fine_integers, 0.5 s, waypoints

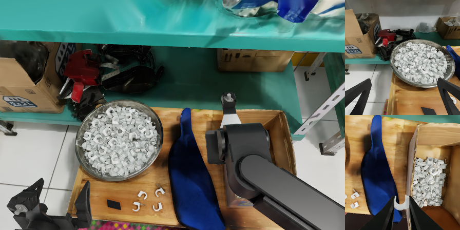R 545 -109 157, 27 2 -96, 12 -99 2, 21. L 437 238 165, 93 2 -38, 2 -100 -1, 99. Camera 340 -21 711, 46 6 -89, 8 -100 -3
54510,-10892,15743,31064,1889,4232,2102,43713,23771,16549,-25893,-149,-17423,9943

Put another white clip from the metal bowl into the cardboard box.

54736,-19755,10591,31087,424,4404,512,43713,23757,16549,-25895,-138,-17423,9941
